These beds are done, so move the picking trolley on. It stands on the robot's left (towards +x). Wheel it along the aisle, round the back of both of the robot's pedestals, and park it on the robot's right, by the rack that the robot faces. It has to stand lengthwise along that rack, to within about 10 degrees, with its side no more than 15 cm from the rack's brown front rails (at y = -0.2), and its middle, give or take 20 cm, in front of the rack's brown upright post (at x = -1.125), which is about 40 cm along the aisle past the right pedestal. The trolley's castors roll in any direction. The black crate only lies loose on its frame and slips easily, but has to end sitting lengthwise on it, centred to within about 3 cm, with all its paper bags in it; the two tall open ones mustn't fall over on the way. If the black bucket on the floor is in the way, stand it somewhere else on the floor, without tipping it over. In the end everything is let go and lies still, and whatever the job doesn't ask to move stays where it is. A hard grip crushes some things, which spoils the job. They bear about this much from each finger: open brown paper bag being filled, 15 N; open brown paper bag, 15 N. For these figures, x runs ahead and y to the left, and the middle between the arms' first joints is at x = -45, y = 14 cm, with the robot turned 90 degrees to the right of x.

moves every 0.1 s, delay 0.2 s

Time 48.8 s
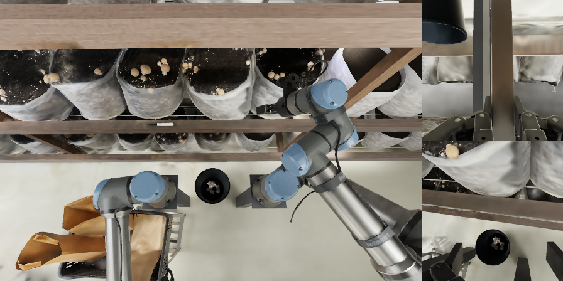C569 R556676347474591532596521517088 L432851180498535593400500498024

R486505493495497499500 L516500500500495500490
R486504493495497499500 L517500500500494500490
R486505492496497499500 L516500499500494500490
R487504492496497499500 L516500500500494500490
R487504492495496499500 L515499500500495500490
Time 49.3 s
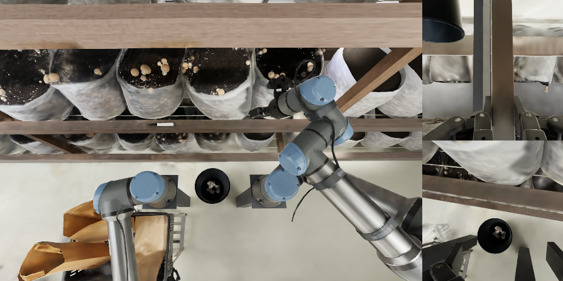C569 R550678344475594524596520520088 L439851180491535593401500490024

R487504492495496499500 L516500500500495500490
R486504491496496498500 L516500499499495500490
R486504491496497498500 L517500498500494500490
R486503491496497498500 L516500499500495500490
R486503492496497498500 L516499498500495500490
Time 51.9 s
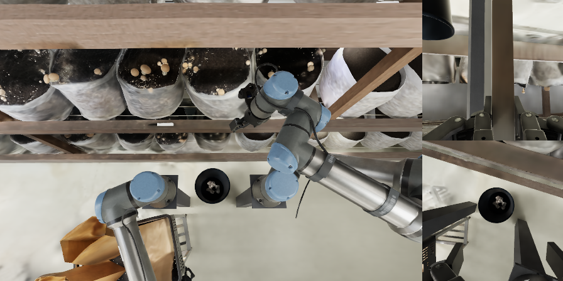C569 R533682331483598503593515533088 L456851179470536588405501468024

R488502488497496497500 L515500500500495500490
R489502488497496496500 L516500499500495501490
R489502489497496496500 L516500498500495501490
R489501489497497496500 L515500501500495501490
R490501488497497497500 L514500502500496500490
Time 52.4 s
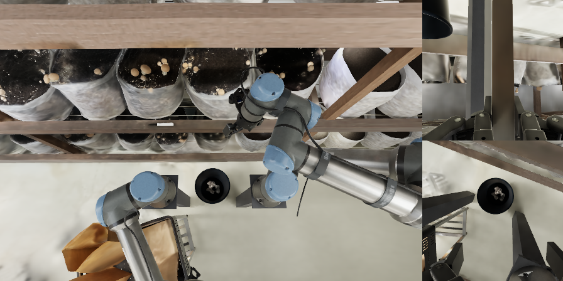C569 R528683326488599498592511538088 L464851179463536586408500461024

R490501486498497496500 L515500503500496500490
R490501487498496496500 L516500502501496500490
R489501487498496496500 L516500502501496500490
R490501488498496496500 L516500502501496500490
R490501487498497496500 L515500503500496500490
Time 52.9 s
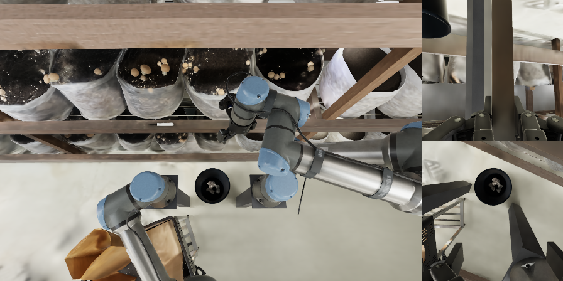C569 R523684321494600494590507543088 L471851179458536583411500455024

R490500487499497496500 L515500503500496500490
R491500487499497496500 L515500503500496500490
R491500486499497495500 L516500503500497500490
R492500487499497495500 L516500504500497500490
R491500486500497495500 L515500505500497501490
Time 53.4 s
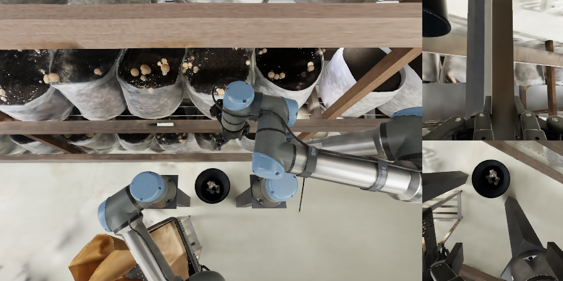C569 R518684314502600492588502547088 L478851181453536580414501449024

R492500487500496496500 L515500505500496501490
R491500487500497496500 L515500504500496501490
R492500487500497496500 L515500504501496500490
R491500486500497495500 L515500504501497500490
R492500486500497495500 L515500505501497500490
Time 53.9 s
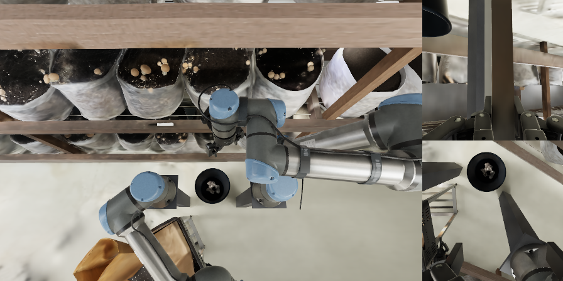C569 R514684308509599493585496552088 L486851182448536577417500444024

R493499486501497495500 L515500506500497500490
R494499486501497496500 L515500506500497500490
R493499486501497496500 L515500506500497500490
R493499486501498496500 L515500505500497500490
R494499486501498496500 L514500505500497501490
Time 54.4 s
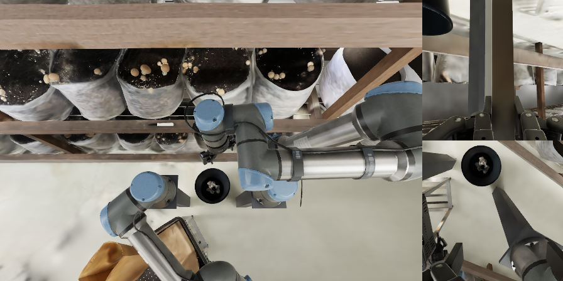C569 R511683302516599495582489556088 L493851185444536575420501440024

R495499488501498496500 L512500505500497501490
R495500490501498497500 L511500504
R495499491501498497500 L509500504500498500490
R497499493 L506500503
R498499494501499498500 L506500504501498500490
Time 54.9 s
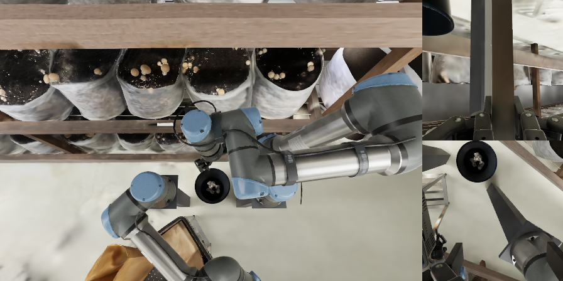C569 R508683297521598497580484558088 L498851186441536572422500437024

R498500494501499498500 L506500503
R498500493502499498500 L508500503
R498499494 L506500503500499500490
R498499495501499498500 L505500503
R498499495 L504500503500498500490
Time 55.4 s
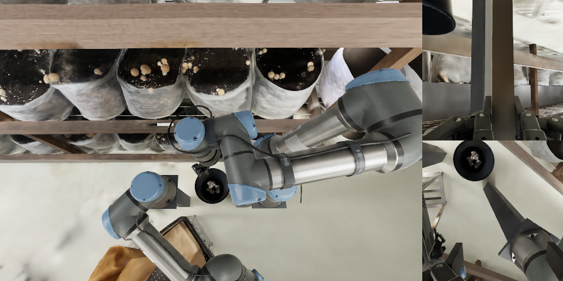C569 R507683294524597499579481559088 L501851187440536572424501436024

R498500495501499498500 L504500502
R499500495 L505500502
R499500497 L504500501
R500500497501500499500 L504500501
R499499497 L503500502500499501490
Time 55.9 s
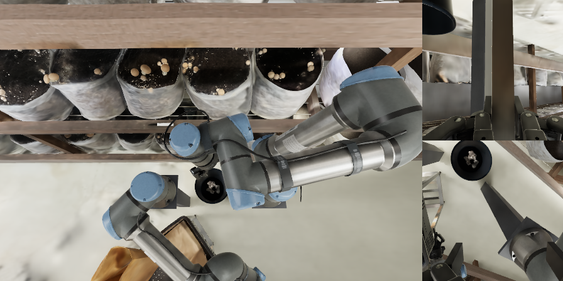C569 R506683292526597500578479559088 L503851188439536570425501434024

R499499497 L502500502
R499499498500499499500 L502500502
R500500497 L501500501
R500500497 L502500502
R500500497501500499500 L502500502
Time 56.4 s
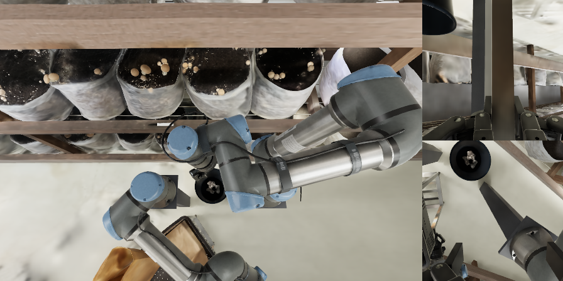C569 R506683291527596501577477560088 L504851189438536570425500434024

R500500498 L502500502
R499500498 L502500502500499500490
R499500498 L502500502
R499499497500499499500 L502500502
R499499497 L502500500
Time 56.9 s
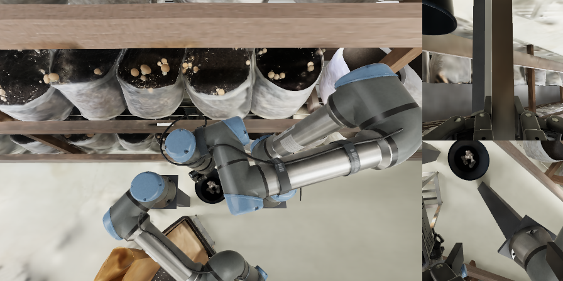C569 R506683290528596502577476559088 L505851189438536569426500433024

L502500500500499500540
L501500500500500500540
L499500501500500500540
L499500500500500500540
L499500500500500500540
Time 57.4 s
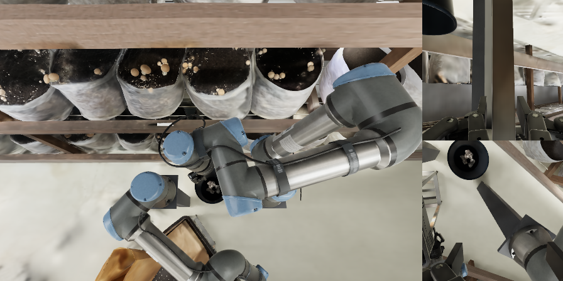C569 R505682289528596503576476560088 L506851189437536569426500433047

L500500499500500500527
L499500500500500500514
hold
hold
hold
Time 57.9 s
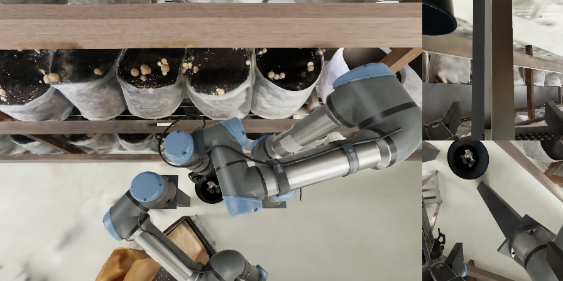C569 R505682289529596503576476560088 L505851190437536569426500433087

hold
L504496496
L512485487497498497500
L523469474492496493500
L533451463488494489500
L539437457485493486500
L542424454483493485500
